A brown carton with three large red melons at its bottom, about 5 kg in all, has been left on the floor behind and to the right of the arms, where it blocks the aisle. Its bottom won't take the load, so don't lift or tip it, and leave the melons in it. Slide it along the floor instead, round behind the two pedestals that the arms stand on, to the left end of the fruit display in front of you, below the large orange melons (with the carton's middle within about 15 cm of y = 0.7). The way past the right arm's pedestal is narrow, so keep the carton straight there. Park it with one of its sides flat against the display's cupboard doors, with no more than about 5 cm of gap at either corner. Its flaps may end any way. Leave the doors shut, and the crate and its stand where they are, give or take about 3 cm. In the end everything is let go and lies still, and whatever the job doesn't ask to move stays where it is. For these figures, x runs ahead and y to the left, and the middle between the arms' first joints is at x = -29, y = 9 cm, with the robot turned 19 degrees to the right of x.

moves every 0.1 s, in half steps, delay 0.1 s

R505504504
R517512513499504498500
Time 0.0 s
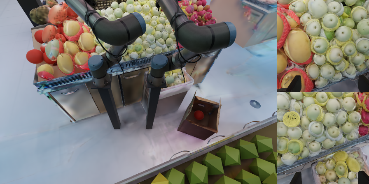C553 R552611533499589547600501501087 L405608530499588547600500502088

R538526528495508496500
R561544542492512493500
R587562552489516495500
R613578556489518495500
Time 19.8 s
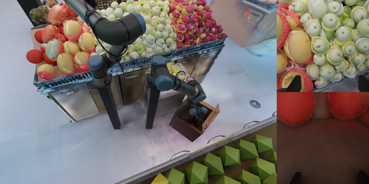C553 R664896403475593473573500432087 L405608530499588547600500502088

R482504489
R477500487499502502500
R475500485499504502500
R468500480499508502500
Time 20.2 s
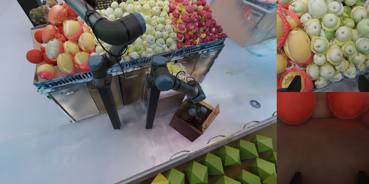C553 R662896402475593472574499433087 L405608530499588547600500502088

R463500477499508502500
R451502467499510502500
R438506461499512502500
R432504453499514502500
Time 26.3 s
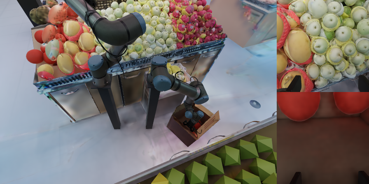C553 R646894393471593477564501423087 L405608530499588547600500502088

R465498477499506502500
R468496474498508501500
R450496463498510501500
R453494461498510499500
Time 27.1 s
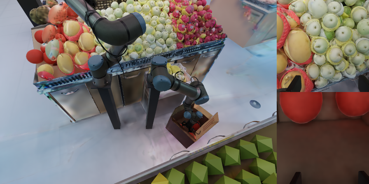C553 R641894392470593477562501421087 L405608530499588547600500502088

hold
hold
hold
hold
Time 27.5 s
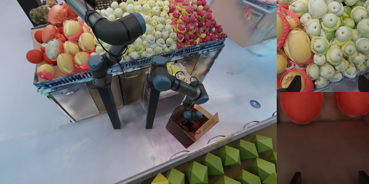C553 R642894393470593477562501421087 L405608530499588547600500502088

R503504488500498500500
R507508477500496500500
R509512467
R508512467500496500500
R505510474
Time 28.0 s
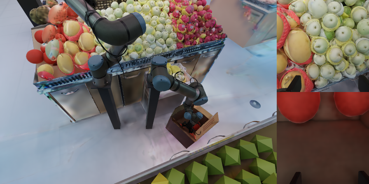C553 R643896389471593477563501423087 L405608530499588547600500502088

R499502483
R493498490
R489494488
R493492488
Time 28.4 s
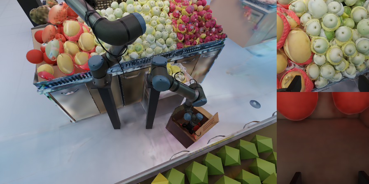C553 R642897386470593477564501423087 L405608530499588547600500502088

R493492488
R489496487501502498500
R482498484500504500500
R475498480498506501500
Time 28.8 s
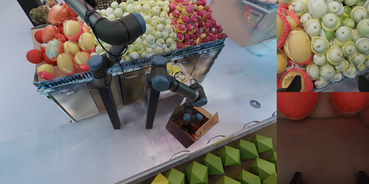C553 R641896385472593477564501423087 L405608530499588547600500502088

R467498478498508501500
R463498477499508502500
R454498470499510502500
R451498469499510502500
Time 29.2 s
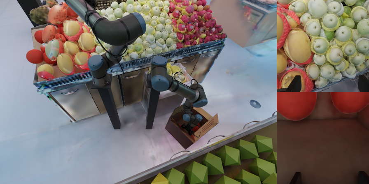C553 R639895383472593478562500422087 L405608530499588547600500502088

R461496468498510501500
R500500500500500500500
R500500500
R529504529502494501500
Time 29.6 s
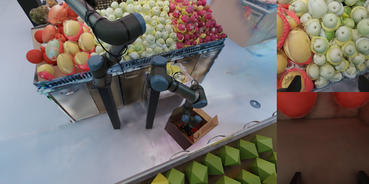C553 R636895382471593478560500420087 L405608530499588547600500502088

R502502507
R505500504
hold
hold
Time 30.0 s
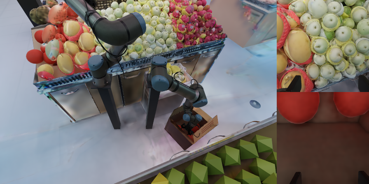C553 R638896384470593478561501421087 L405608530499588547600500502088

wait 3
R497502489
R492506477498500501500
R492506477
R489504487
R490498493
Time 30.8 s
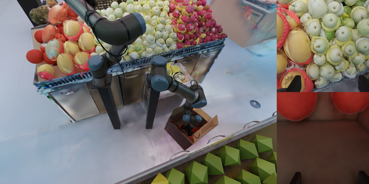C553 R637896381470593478561500421087 L405608530499588547600500502088

R486496492
R488494490500502500500
R490496491
R490498491498504499500
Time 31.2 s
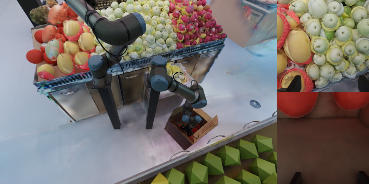C553 R635896380470593478561501421087 L405608530499588547600500502088

R486498492
R482498489498506501500
R477500487
R477500487499506502500
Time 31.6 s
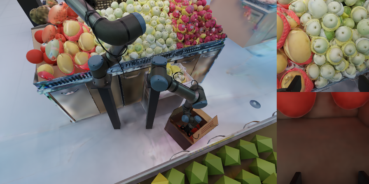C553 R634895379470593478559500419087 L405608530499588547600500502088

R475500486
R472500488499504502500
R474500488499504502500
R474500490
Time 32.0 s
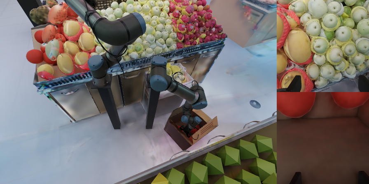C553 R632895378470593478558500418087 L405608530499588547600500502088

R469500485499506502500
R472502488
R470502487499506502500
R466500482499508502500
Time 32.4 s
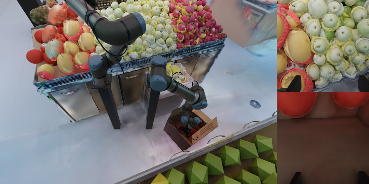C553 R631895377470593479557500418087 L405608530499588547600500502088

R470500489499506502500
R474500490
R474500490499504502500
R474500490
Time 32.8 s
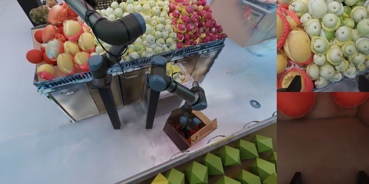C553 R627894374469593480554499416087 L405608530499588547600500502088

R472500490
R466500488499506504500
R467500484499506502500
R472500490499506504500
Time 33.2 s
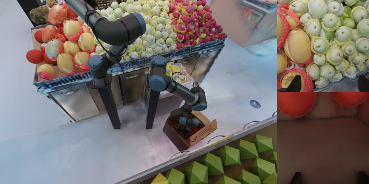C553 R625894373469593480553500415087 L405608530499588547600500502088

R474498490
R468500487
R471500492499504502500
R475500493
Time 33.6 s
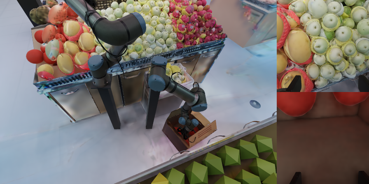C553 R622894372468593481550500414087 L405608530499588547600500502088

R468500487
R472498490499504502500
R465500484
R500500500500500500500
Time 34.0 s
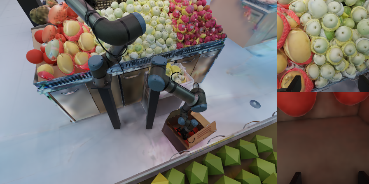C553 R620893371468593482549500413087 L405608530499588547600500502088

R500500500
R510500509
R505500506
hold
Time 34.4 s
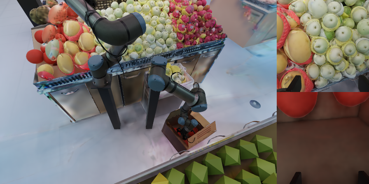C553 R620893371468593482549500413087 L405608530499588547600500502088

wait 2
R506506493499496502500
R511514484499492502500
R513520477499488502500
R506518479501490502500
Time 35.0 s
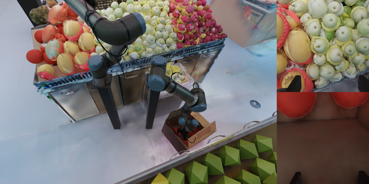C553 R622894370468593481552500414087 L405608530499588547600500502088

R498508485499494502500
R488500490
R481496493
R486496492
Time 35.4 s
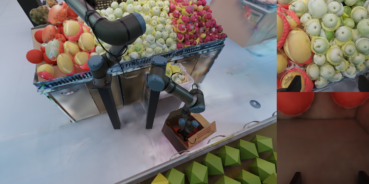C553 R622896367468592479555500416087 L405608530499588547600500502088

R488496490500502500500
R486496490
R484496489500504500500
R479498488
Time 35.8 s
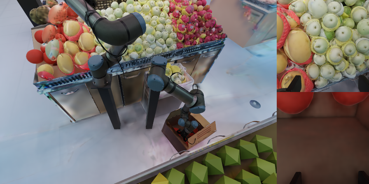C553 R620895366468593480554500416087 L405608530499588547600500502088

R475500486499506502500
R472500488
R464498481499506502500
R462498487499504502500
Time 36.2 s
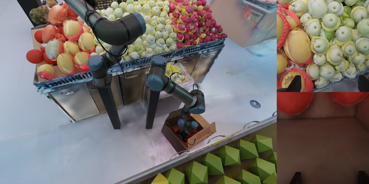C553 R619895365468593481552500415087 L405608530499588547600500502088

R460498480499506502500
R454500480499506502500
R457498477499506502500
R500500500500500500500
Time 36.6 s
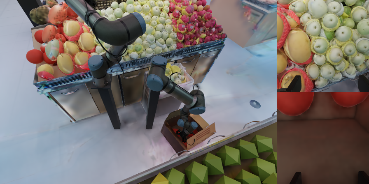C553 R617894365468593481551500414087 L405608530499588547600500502088

R500500500
R522504519
R522502511
R501502502
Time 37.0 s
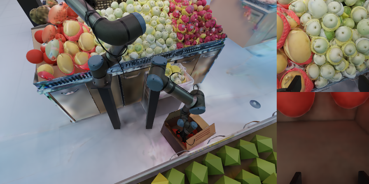C553 R618894365469593481551500414087 L405608530499588547600500502088

R494502500
R496502501
R496502501
R496502501
R492512498
R487522494499498504500
R486516492
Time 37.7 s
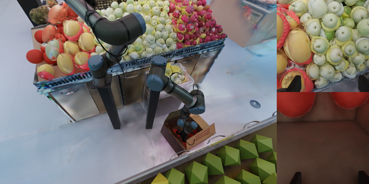C553 R618895365468593481551500414087 L405608530499588547600500502088

R488502492
R488492492
R492492491
R490494491501502498500
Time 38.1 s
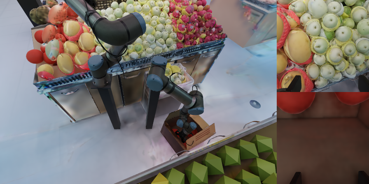C553 R615896364467592481552501415087 L405608530499588547600500502088

R490494491
R486494490500504500500
R481496488
R478498489499506502500
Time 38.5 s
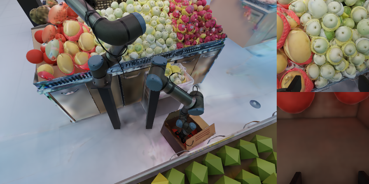C553 R614896363468593481551500414087 L405608530499588547600500502088

R476498489
R476496491
R476496491499504502500
R469494485
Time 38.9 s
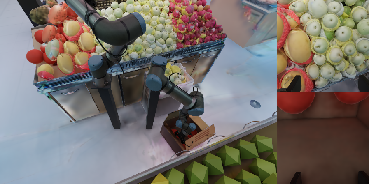C553 R612895362467593482550501413087 L405608530499588547600500502088

R472496488
R462494479499508502500
R477498491
R477496491
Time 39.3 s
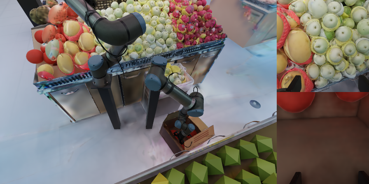C553 R609895360467593483547501412087 L405608530499588547600500502088

R474496490499504502500
R470496487
R474496490
R473496492499504502500
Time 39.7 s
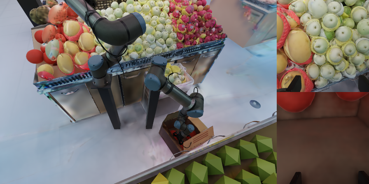C553 R606894359467593483546501411087 L405608530499588547600500502088

R468494487499506502500
R474496490
R464494481498508501500
R476496491
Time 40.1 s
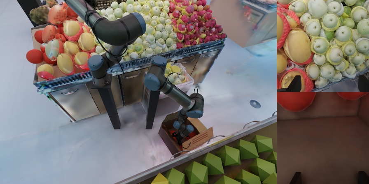C553 R603893358466593484544501410087 L405608530499588547600500502088

R476496491
R472496490
R467494484499504502500
R472496490
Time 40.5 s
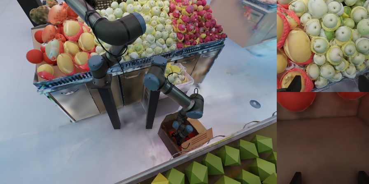C553 R602893357466593484543501410087 L405608530499588547600500502088

R458494480499506502500
R476498491
R463494483
R477496491498502501500
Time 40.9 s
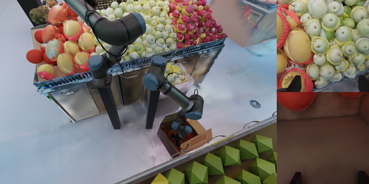C553 R597892355466593485541501409087 L405608530499588547600500502088

R477496493
R481498494
R481498494
R482496497501502502500
